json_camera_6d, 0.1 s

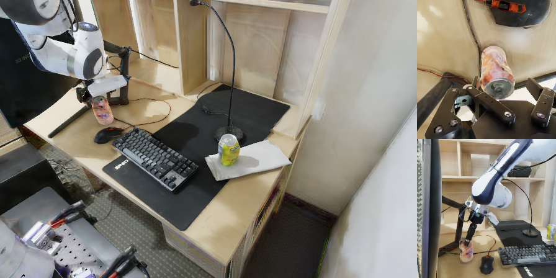R -471 -154 979, -26 58 78, -70 44 -56, 88. Camera 623, 0 -76 -65
{"arm": {"position": [-0.471, -0.154, 0.979], "rotation": [0.661, 0.691, -0.293, -0.705, 0.438, -0.558], "gripper": 0.088}}

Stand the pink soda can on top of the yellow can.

{"arm": {"position": [-0.472, -0.154, 0.994], "rotation": [0.658, 0.695, -0.291, -0.714, 0.452, -0.535], "gripper": 0.088}}
